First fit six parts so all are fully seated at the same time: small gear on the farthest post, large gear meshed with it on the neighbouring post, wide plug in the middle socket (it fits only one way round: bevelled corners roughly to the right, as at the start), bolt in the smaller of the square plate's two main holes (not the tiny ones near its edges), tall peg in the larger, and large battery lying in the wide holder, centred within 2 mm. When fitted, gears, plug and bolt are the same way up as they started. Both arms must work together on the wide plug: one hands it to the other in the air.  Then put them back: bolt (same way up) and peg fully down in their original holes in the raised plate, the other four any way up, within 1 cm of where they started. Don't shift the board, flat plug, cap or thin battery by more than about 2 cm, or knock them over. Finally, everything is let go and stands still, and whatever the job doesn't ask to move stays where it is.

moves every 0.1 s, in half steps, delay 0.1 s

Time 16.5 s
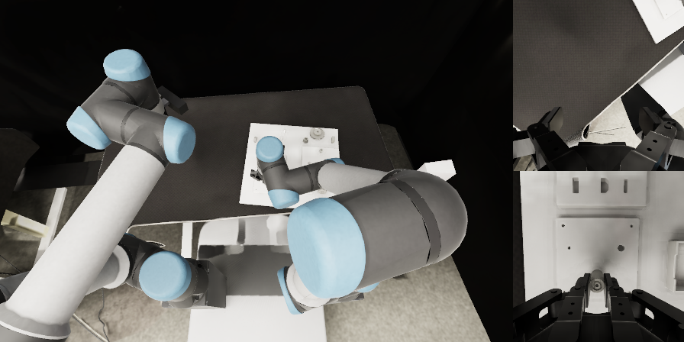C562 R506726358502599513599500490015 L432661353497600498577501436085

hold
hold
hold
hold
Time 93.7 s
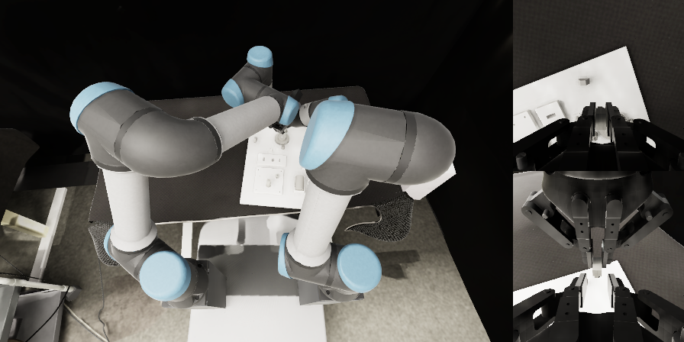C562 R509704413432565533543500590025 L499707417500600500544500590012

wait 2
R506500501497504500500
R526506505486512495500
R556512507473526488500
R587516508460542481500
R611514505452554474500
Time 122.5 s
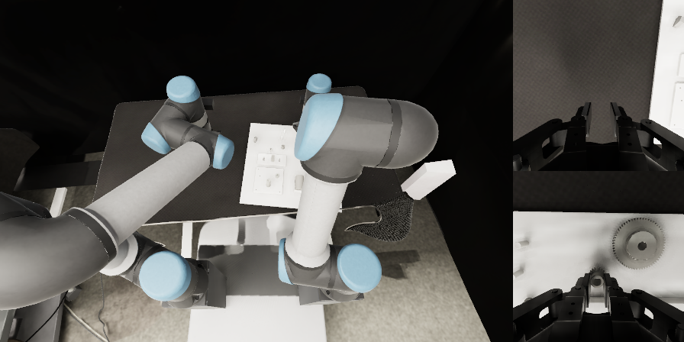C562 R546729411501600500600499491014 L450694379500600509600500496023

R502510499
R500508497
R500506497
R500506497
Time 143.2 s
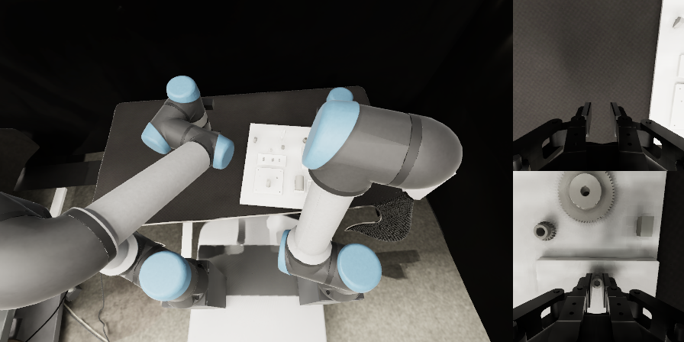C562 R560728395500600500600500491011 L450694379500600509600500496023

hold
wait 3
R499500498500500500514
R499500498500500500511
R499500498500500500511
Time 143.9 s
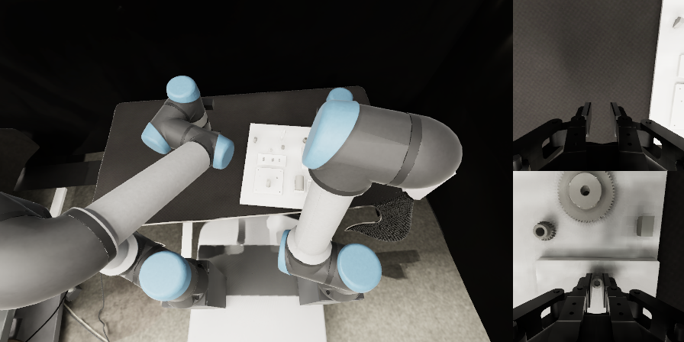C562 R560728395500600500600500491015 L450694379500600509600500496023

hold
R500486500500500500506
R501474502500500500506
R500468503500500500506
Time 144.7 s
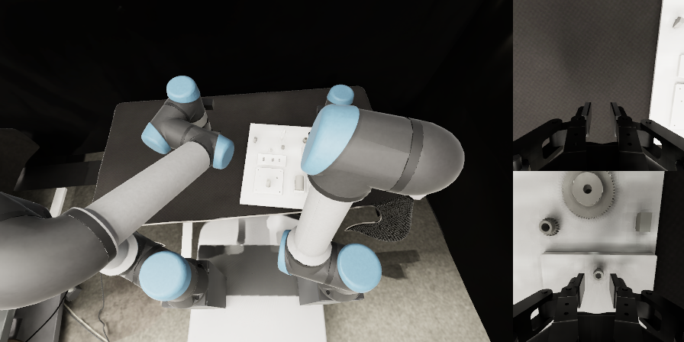C562 R560725394500600499600500491029 L450694379500600509600500496023

R502494506
R502494506
R502494506
R502496503
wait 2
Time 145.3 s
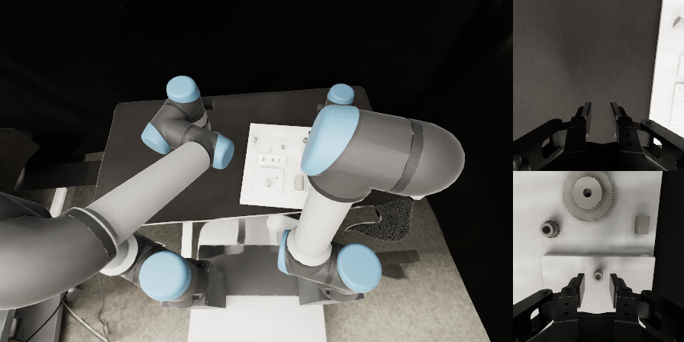C562 R560724395500600499600500491029 L450694379500600509600500496023

hold
R482498494
R434492478
R369484450
R319478415
R302478383
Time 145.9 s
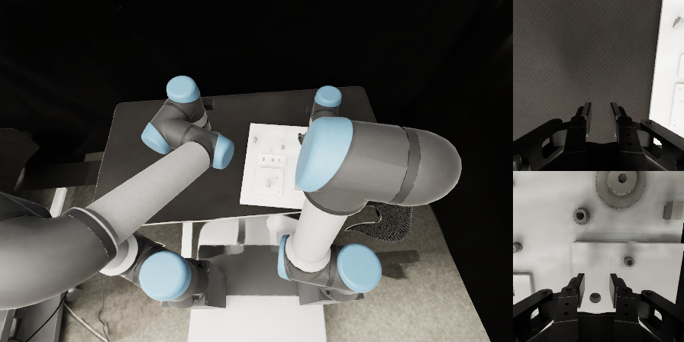C562 R545722389500600500600500491029 L450694379500600509600500496023

R310480361
R338484358
R377490375
R424496412
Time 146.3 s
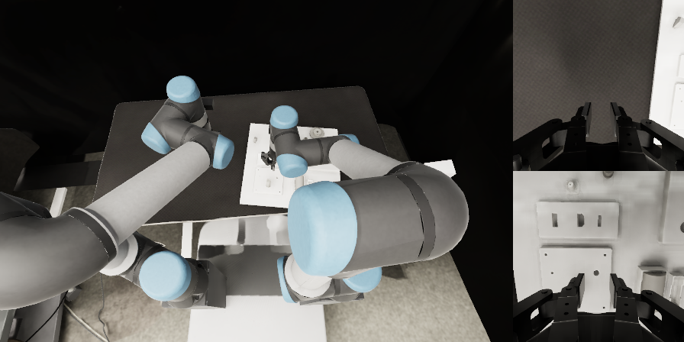C562 R510718363500600500600500491029 L450694379500600509600500496023

R467500457
R493502485
R501502494
R499502496
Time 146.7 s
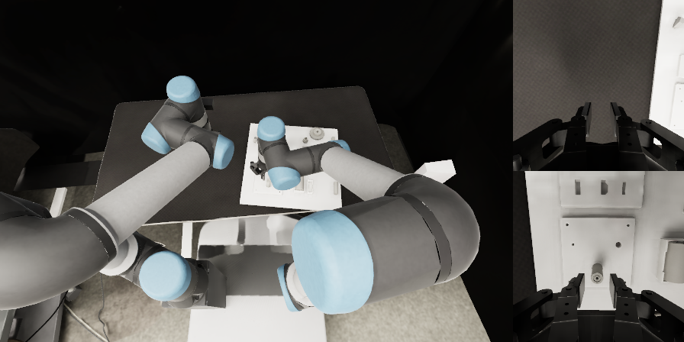C562 R506718358500600500600500491029 L450694379500600509600500496023

R499502496
R500502497
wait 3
R499518498
R499550498
R499560498
R499540498
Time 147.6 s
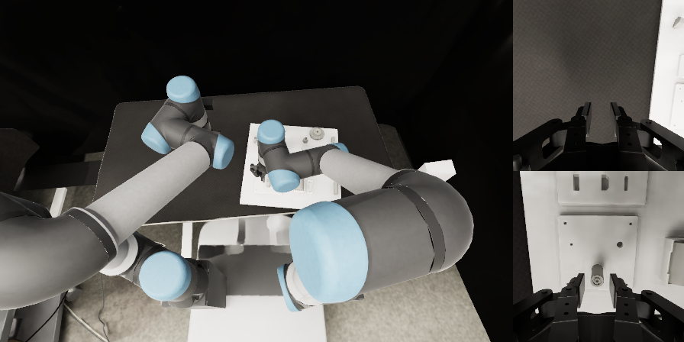C562 R506723358500600500600500491029 L450694379500600509600500496023

R499512498
hold
hold
hold
R500500500500500500471
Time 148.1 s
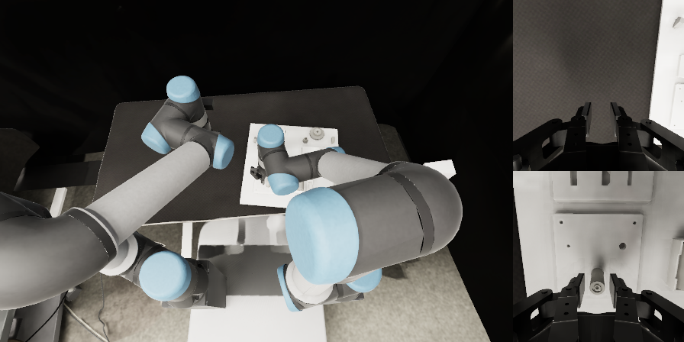C562 R506726358500600500600500491029 L450694379500600509600500496023

R500500500500500500471
R500500500500500500472
R500498500500500500485
R500498500500500500485
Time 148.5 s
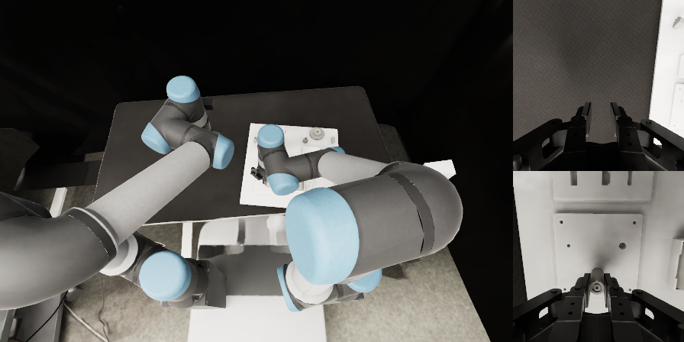C562 R506726358500600500600500491015 L450694379500600509600500496023

R500498500500500500485
R501496502
R500494503
R500488503
R500482503
R500478503
R500478503
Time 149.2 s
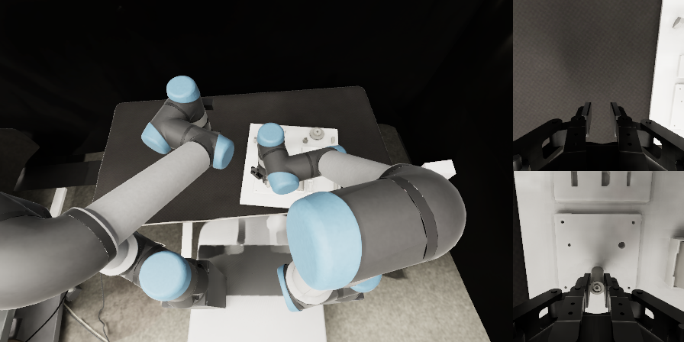C562 R506724358500600499600500491015 L450694379500600509600500496023

R500484503
R500490503
R498496504
R499496506
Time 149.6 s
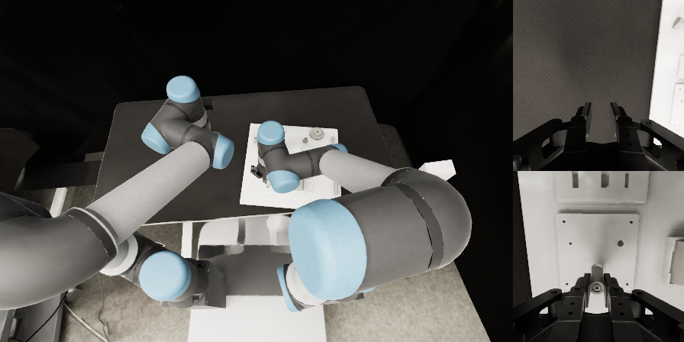C562 R506722358500600499600500491015 L450694379500600509600500496023

R499496506
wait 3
R517498515
R558496548
R616492587
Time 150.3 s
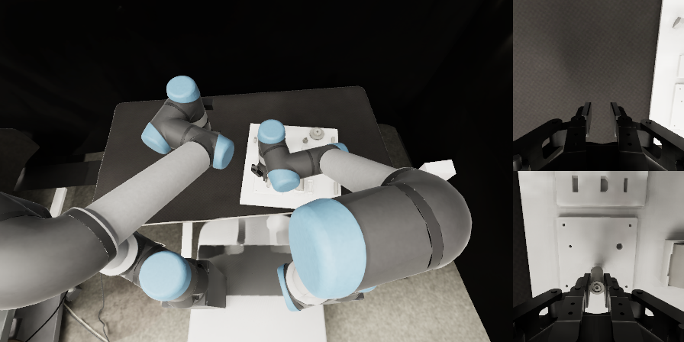C562 R508722360500600500600500491015 L450694379500600509600500496023

R665492607
R687492600
R676494576
R626496544
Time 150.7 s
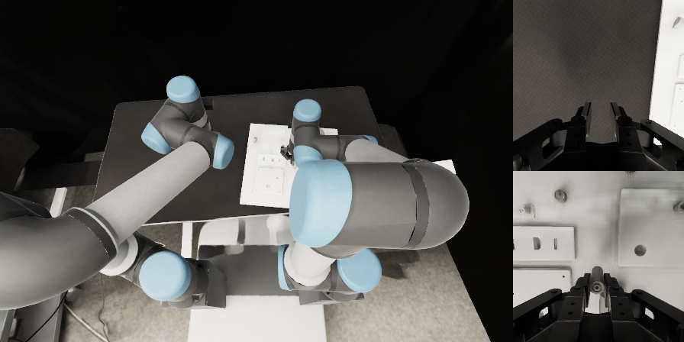C562 R536720377500600500600500491015 L450694379500600509600500496023

R562500518
R515504503
R502504499
hold
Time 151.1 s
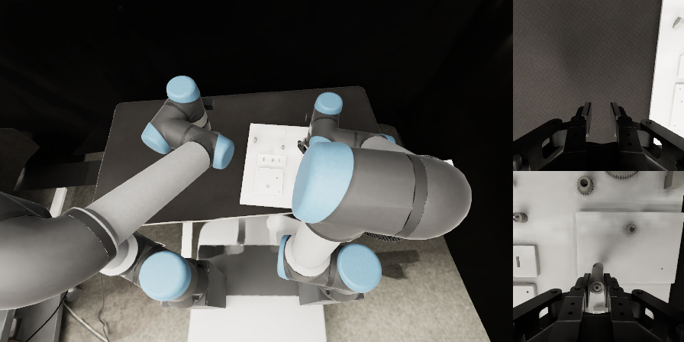C562 R548719381500600500600500491015 L450694379500600509600500496023

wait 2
R502506499
R502508499
R502510499
R500508497
R500508497
R500508497
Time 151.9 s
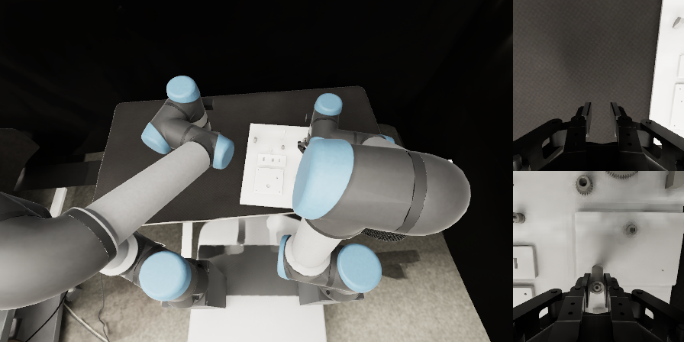C562 R548720381500600500600500491015 L450694379500600509600500496023

R500510497
R499510496
R499510496
R499508496
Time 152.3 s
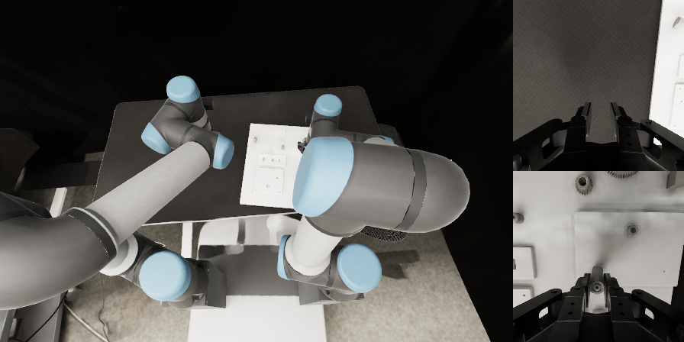C562 R548721381500600500600500491015 L450694379500600509600500496023

R500508497
R500508497
R500508497
R499508496
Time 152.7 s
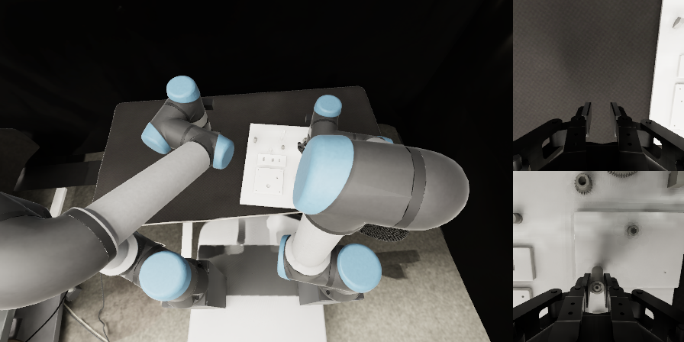C562 R548722382500600500600500491015 L450694379500600509600500496023

R501510494
R501510494
R499508496
R499508496
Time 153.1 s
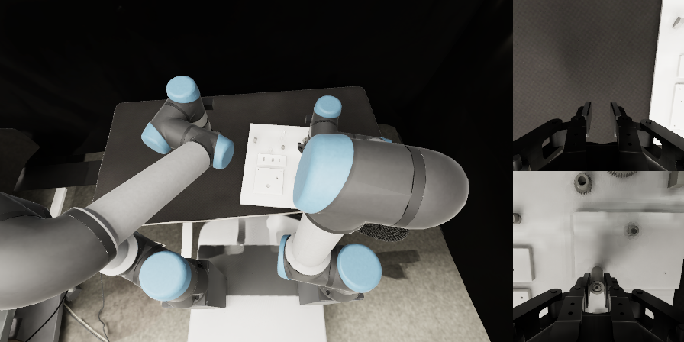C562 R548723382500600500600500491015 L450694379500600509600500496023

R499508496
R501508494
R499506493
R499506493
R499506493
R499506493
R499508493
R499506493
R499506493
R499506493
R499506493
R499500496
R499490496
R499484496
R500488497
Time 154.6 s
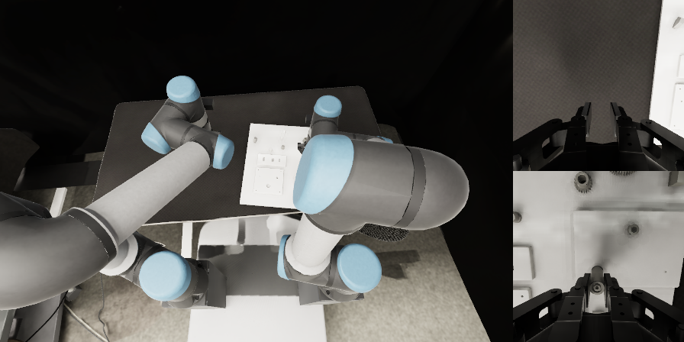C562 R548722381500600500600500491015 L450694379500600509600500496023

R500494500
R501496502
R500496503
hold
hold
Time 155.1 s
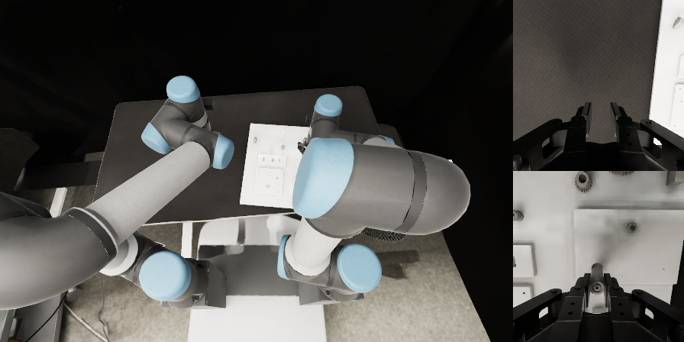C562 R548721381500600499600500491015 L450694379500600509600500496023

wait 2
R501502502
hold
R501504504
R500504503
R501506502
R500506500
R500506500
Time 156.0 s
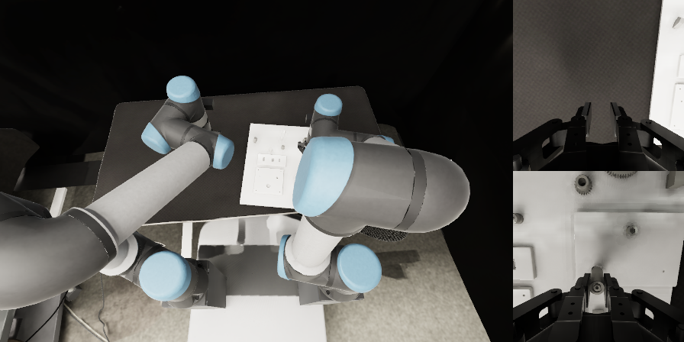C562 R548721382500600500600500491015 L450694379500600509600500496023

R499508498
R500508497
R500508497
R500508497
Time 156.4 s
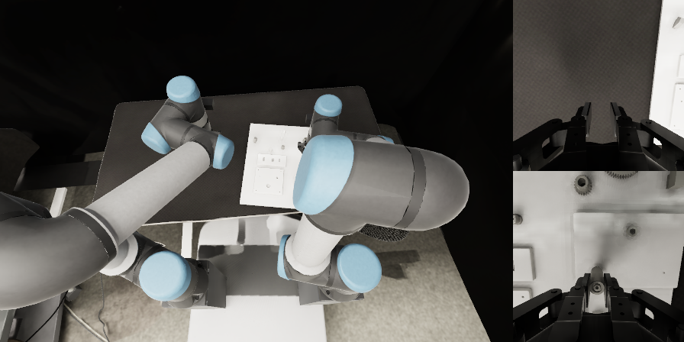C562 R548722382500600500600500491015 L450694379500600509600500496023

R499508496
R499508496
R499508496
R499508498
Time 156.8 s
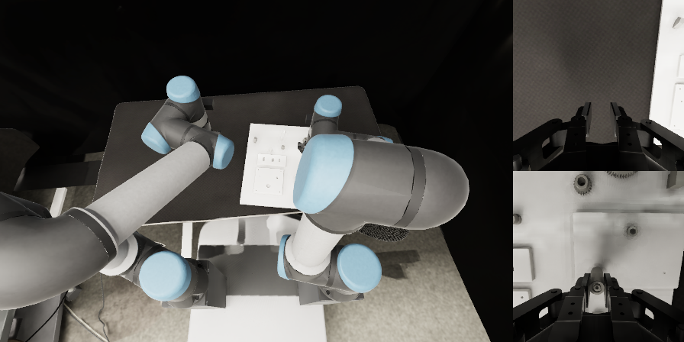C562 R548722382500600500600500491015 L450694379500600509600500496023

R500508497
R499506496
R499504496
R499506496
R499506496
R499504496
R499504496
R499504496
R499504496
R499504496
R499504496
R499504496
R499504496
R499506496
R499506496
R499508496
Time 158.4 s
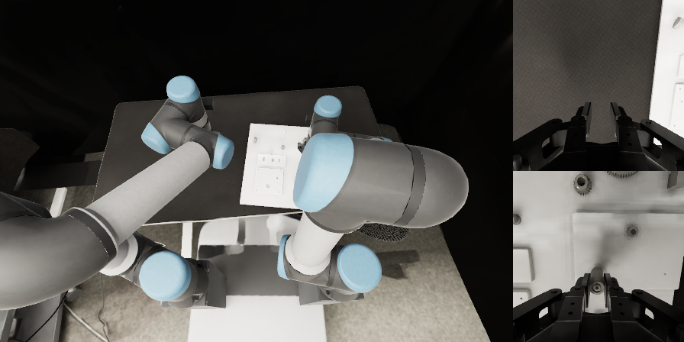C562 R548723382500600500600500491015 L450694379500600509600500496023

R499508496
R499508496
R499508496
R498508494
R498508494
R498508494
R498506494
R498506494
R498508494
R498506494
R498506494
R498506494
R498506494
R498506494
R498500494
R498490494
R499484496
R499486498
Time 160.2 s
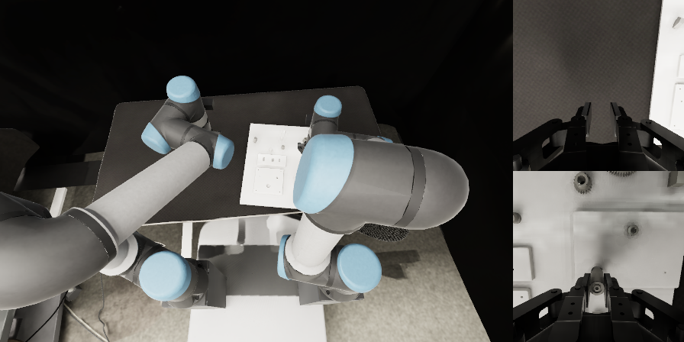C562 R548722381500600500600500491015 L450694379500600509600500496023

R500494500
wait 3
R500498500499500498490
R500498500492500499490
R500496500489500499490
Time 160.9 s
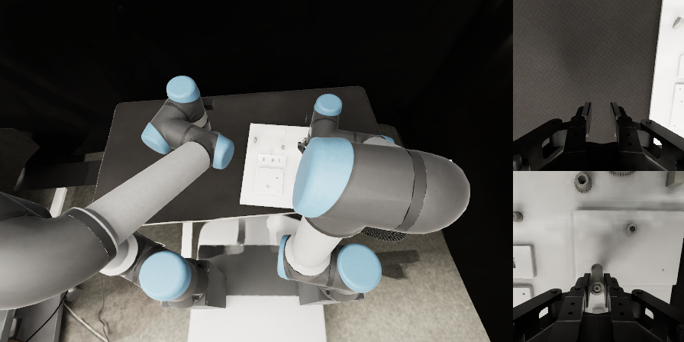C562 R548721381501600499600499491015 L450694379500600509600500496023

R498498501492500499490
hold
hold
hold
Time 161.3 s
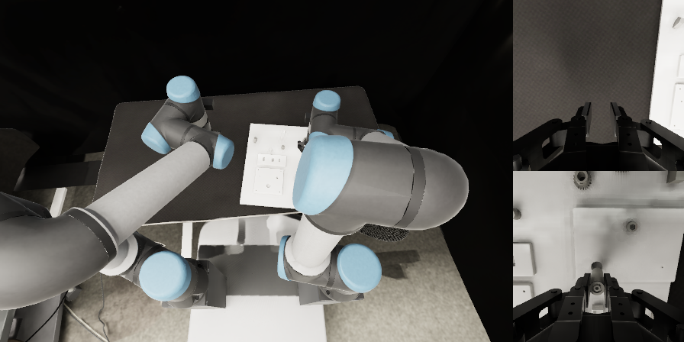C562 R548721381501600494600498491015 L450694379500600509600500496023

hold
R500502500504500499490
R500504500507500499490
R500506500507500499490
R500506500506500501490
R500506500507500499490
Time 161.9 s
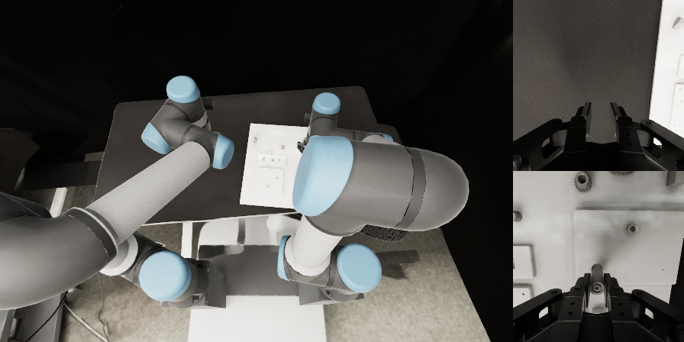C562 R548721381502600498600498491015 L450694379500600509600500496023

R502506499508500501490
R502504499506500501490
R500504497
hold
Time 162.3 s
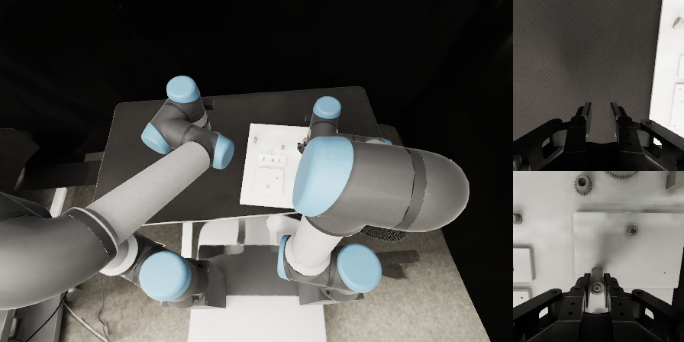C562 R548722382501600502600499491015 L450694379500600509600500496023

R500504497
R500504497
R500506497
R500506497
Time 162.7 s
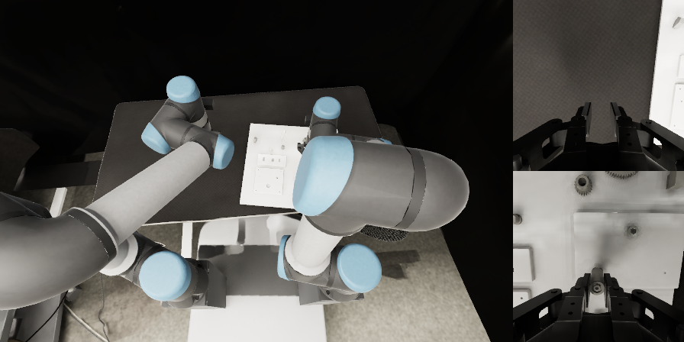C562 R548722382501600502600499491015 L450694379500600509600500496023

R500506497
R500506497
R500506497
R500504497
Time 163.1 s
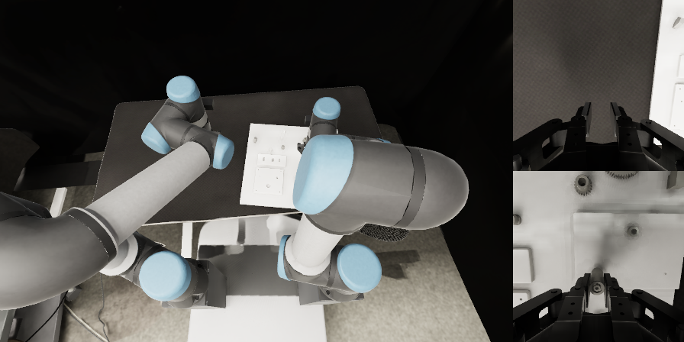C562 R548723382501600502600499491015 L450694379500600509600500496023

R500504497
R499504496
R499504496
R500504497
R500504497
R499504496
R499504496
R500504497
R500504497
R499504496
R499504496
R499504496
R499506496
R499506496
R499508496
R501508494
R501506494
R499506493
R499506493
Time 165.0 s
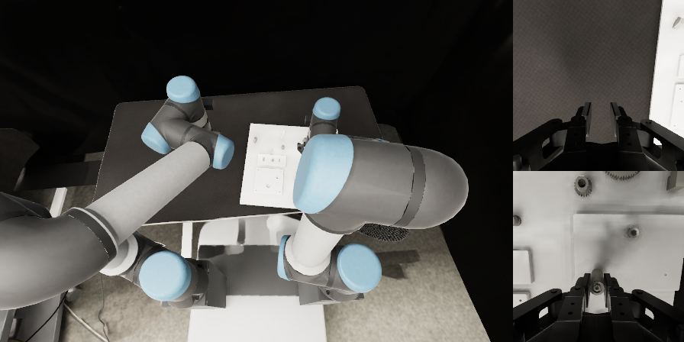C562 R548723382501600503600499491015 L450694379500600509600500496023

R501506494
R499506493
R499506493
R501506494
R501506494
R499506493
R499506493
R501506494
R501506494
R499500493
R501488494
R501484494
R500488497
R502496499
hold
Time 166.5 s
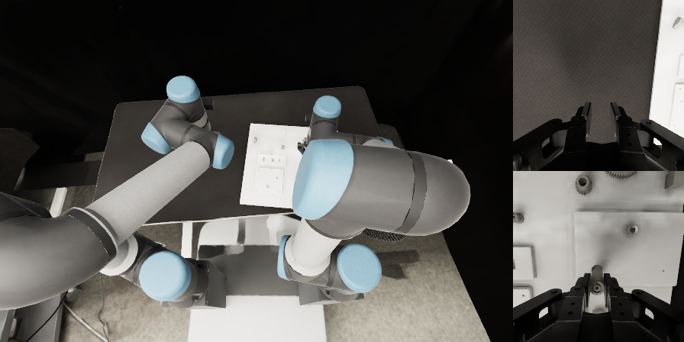C562 R548721381501600502600499491015 L450694379500600509600500496023

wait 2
R500500500
R500502503
R500504503
R500506503
R500506500
R499508498
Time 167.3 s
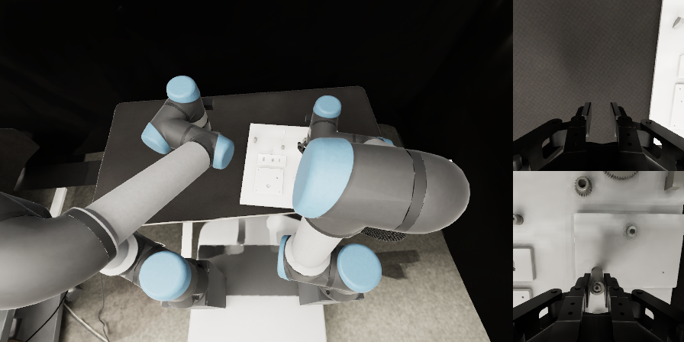C562 R548722382501600502600499491015 L450694379500600509600500496023

R499506498
R499506498
R499506498
R499508498
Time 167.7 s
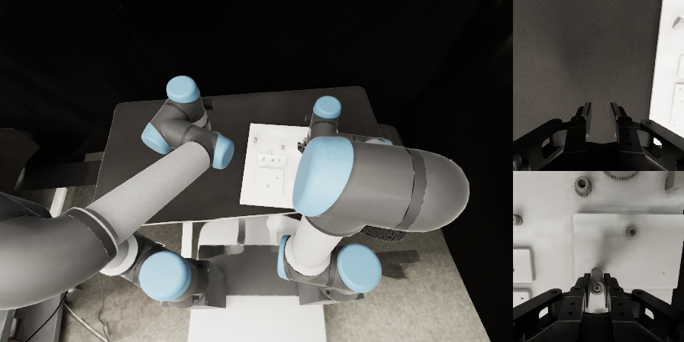C562 R548722382501600502600499491015 L450694379500600509600500496023

R499508498
R499508496
R499508496
R499508496
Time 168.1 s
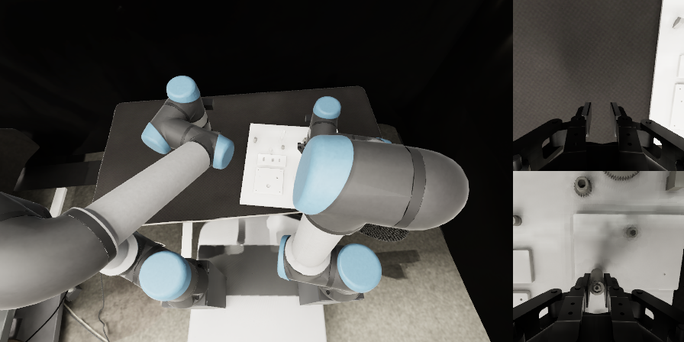C562 R548723382501600502600499491015 L450694379500600509600500496023

R499508498
R499506498
R500506497
R500500500
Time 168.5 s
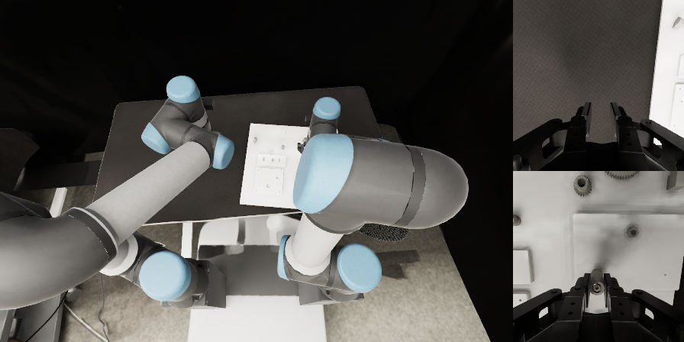C562 R548722382501600502600499491015 L450694379500600509600500496023

R500500500
R500496500
hold
hold
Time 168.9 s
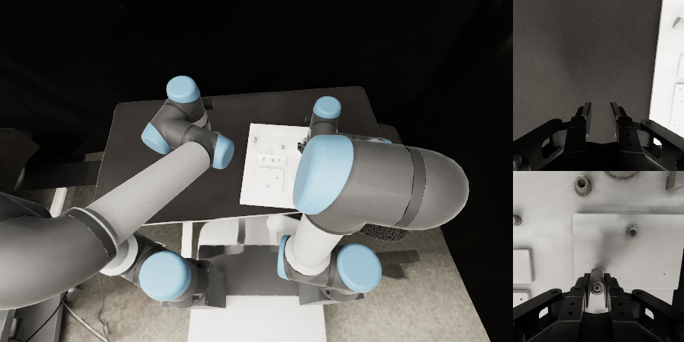C562 R548722382501600502600499491015 L450694379500600509600500496023

R499498498
R499492498
R498488497
R499492498
hold
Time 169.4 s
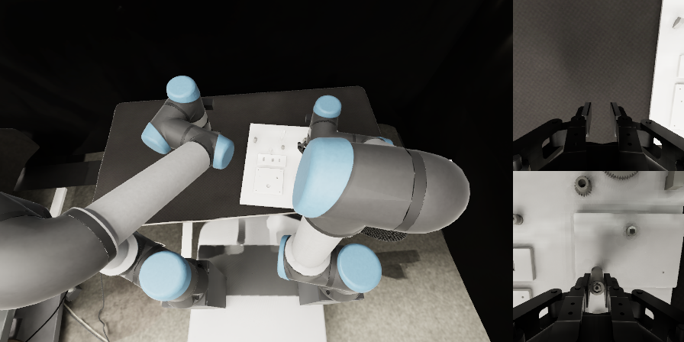C562 R548721382501600502600499491015 L450694379500600509600500496023

hold
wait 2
R500500500503500500490
R500498497507500499490
R499498496510500500490
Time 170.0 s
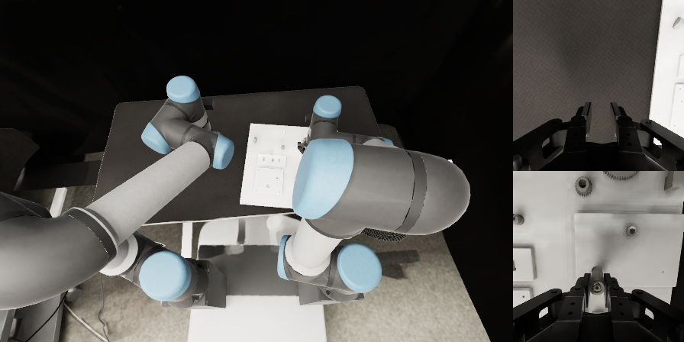C562 R548721382501600503600499491015 L450694379500600509600500496023

hold
hold
hold
hold
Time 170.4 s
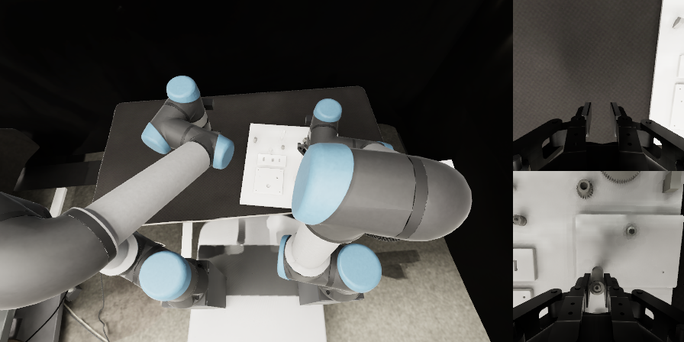C562 R548721381501600507600499491015 L450694379500600509600500496023

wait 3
R500502500
R500504500
R500506500
R502508499
R500508497
R500506497
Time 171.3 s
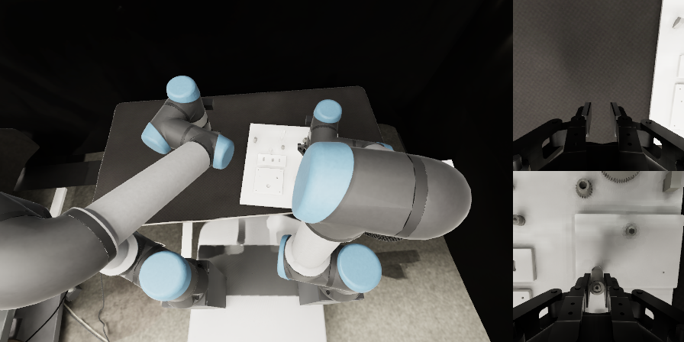C562 R548721381501600507600499491015 L450694379500600509600500496023

R499506498
R500506500
R500508500
R499508498
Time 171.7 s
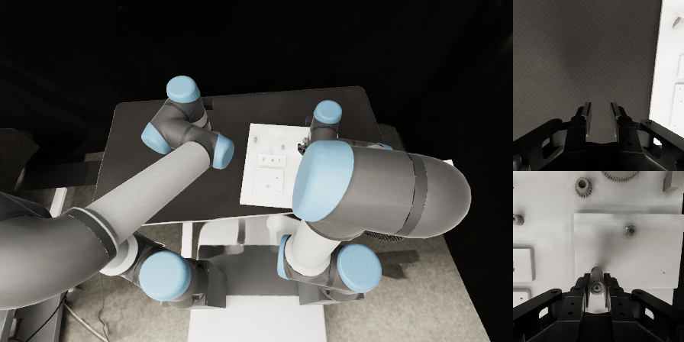C562 R548722381501600507600499491015 L450694379500600509600500496023

R499508498
R499506498
R499506498
R499506498
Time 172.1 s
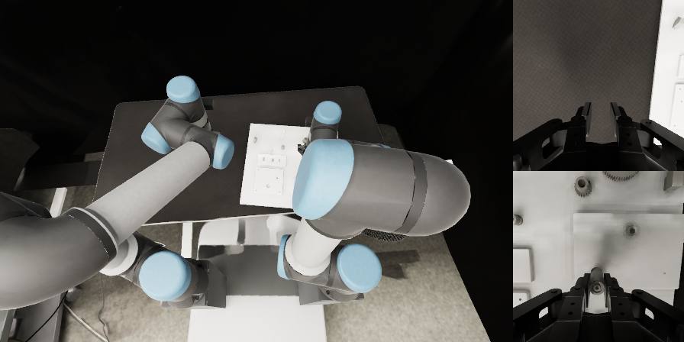C562 R548723381501600507600499491015 L450694379500600509600500496023

R499506498
R499504498
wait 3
R499504498
R499504498
R499506498
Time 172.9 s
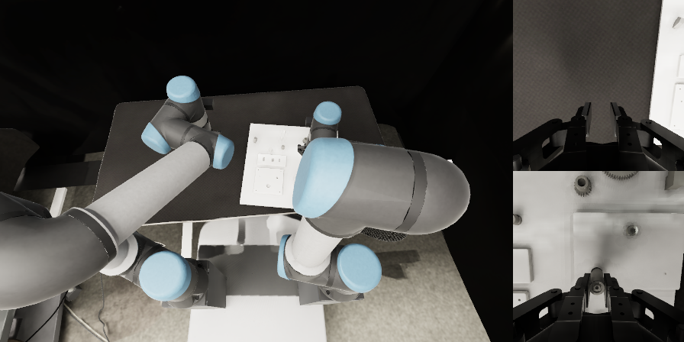C562 R548723381501600507600499491015 L450694379500600509600500496023

R499504498
R499504498
R499504498
R499504498
R499504498
R498504497
R498504497
R499504498
R499504498
R498504497
R499504496
R499504496
R498504497
R499506496
R499508496
R499506496
